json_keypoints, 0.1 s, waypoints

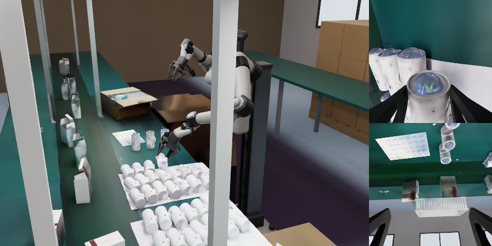R 281 -248 385, 58 2 -81, 0 100 3, 89. L 458 117 73, 57 -7 -82, -81 10 -57, 47. Camera 905 1708 853, -32 -88 -34, -94 34 0
{"right": {"points": [211.8, -250.8, 483.1, 281.3, -302.8, 383.8, 281.7, -193.7, 386.9]}, "left": {"points": [389.2, 125.4, 170.9, 430.4, 119.9, 53.5, 484.8, 113.4, 92.0]}}

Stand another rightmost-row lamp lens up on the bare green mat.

{"left": {"points": [393.0, 125.1, 180.4, 439.4, 111.9, 67.3, 483.2, 108.7, 98.4]}}
